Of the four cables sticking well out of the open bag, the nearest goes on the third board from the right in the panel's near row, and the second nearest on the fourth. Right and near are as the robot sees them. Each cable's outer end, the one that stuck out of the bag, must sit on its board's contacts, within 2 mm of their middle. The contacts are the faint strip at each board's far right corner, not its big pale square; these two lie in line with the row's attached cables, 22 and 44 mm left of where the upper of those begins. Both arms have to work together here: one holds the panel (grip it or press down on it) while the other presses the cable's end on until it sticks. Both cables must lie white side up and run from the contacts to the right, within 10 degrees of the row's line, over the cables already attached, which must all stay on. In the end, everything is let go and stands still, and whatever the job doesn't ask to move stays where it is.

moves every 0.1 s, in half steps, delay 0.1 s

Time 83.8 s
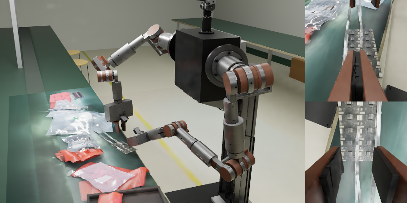C521 R461704672506600493426500433028e436651749 L476707651440548564573501568000e578693557 E500517

hold
hold
hold
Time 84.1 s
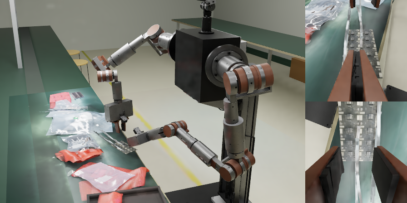C521 R461704672506600493426500433028e436651749 L476707651440548564573501568000e578693557 E500517

done
